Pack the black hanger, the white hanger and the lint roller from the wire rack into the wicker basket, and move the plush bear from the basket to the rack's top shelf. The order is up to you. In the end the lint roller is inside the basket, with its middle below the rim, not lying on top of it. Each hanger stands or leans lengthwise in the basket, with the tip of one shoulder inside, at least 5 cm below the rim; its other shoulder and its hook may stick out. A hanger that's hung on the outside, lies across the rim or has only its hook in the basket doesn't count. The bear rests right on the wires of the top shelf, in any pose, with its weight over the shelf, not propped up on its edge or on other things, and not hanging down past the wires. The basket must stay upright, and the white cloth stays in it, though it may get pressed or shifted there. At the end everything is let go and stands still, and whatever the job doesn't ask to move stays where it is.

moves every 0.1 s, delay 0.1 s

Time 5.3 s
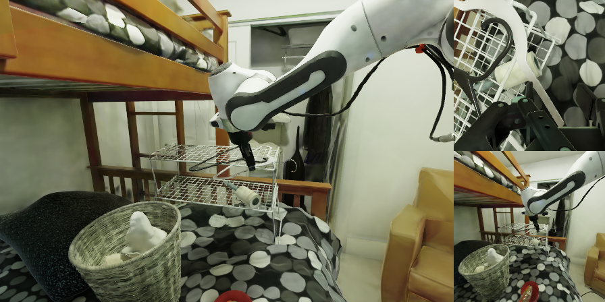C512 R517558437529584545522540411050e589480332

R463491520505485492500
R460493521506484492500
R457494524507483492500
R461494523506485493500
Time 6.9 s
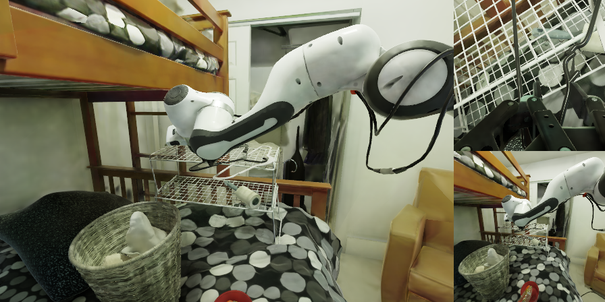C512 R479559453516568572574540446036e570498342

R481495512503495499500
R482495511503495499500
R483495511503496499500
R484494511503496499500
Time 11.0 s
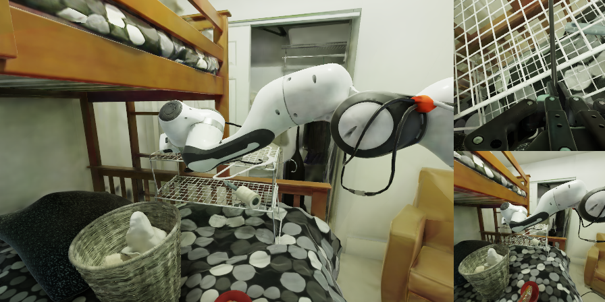C512 R469564465510563577576545453007e562513348

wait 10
R510489491499500501494
R518477483499500502494
R525460468499501507494
R529445455499502511494
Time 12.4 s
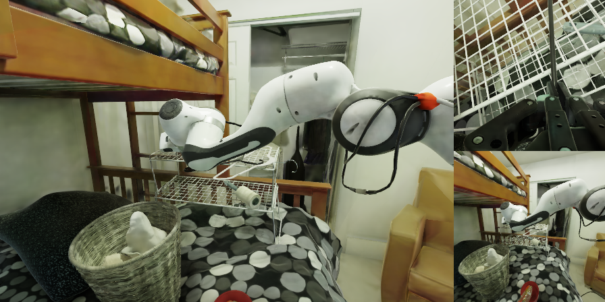C512 R471562463511564576573547451007e565508346

R524437442498502517494
R520453451498501514494
R516457447498501516494
R510462445497502520494
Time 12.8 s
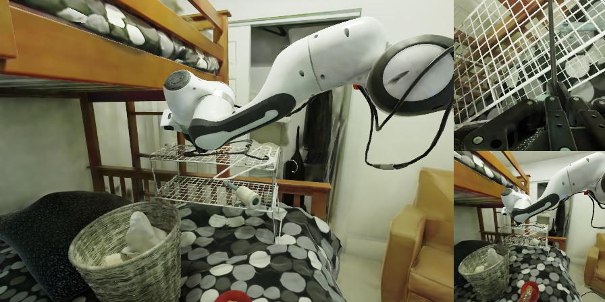C512 R473545450504566575563557447007e573493339

R504460441497503524494
R501455438497504525494
R499451437498504526494
R497449437498505526494
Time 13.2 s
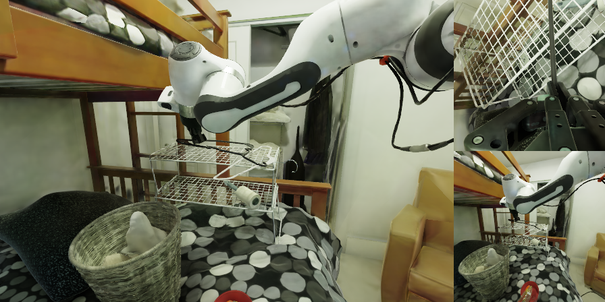C512 R470535437493568573547567442007e580484332

R495448438498505527494
R493448440498505527494
R491449441498505527494
R489451443498506527494
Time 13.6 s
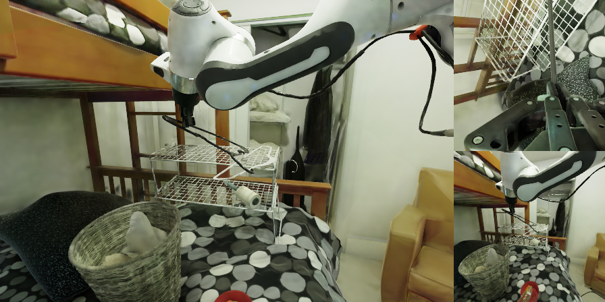C512 R464517417478565572519576437007e588477323

R486453444498506527494
R483456442498505527494
R481457442499505527494
R483464447500504525494
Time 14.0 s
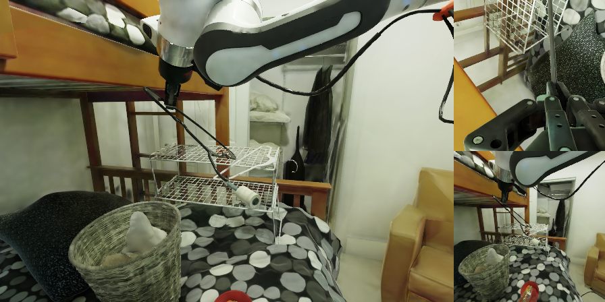C512 R458505401468562572496575434007e592474317

R486471454501503523494
R489478463502502520494
R491486466502503521494
R491490465502503524494
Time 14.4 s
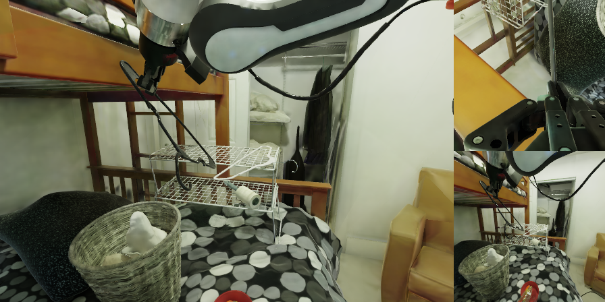C512 R451496386458555572475569433007e594473313

R492499467502502526494
R494506469502501527494
R497512478501501527494
R499515485500501527494
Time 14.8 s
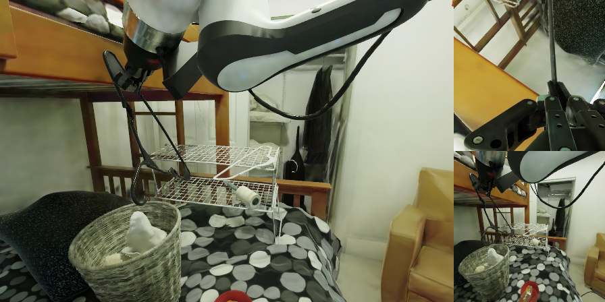C512 R445496377449543575454559434007e595472311

R498516494499500527494
R497517501498500526494
R491522506496500526494
R485527510495500525494
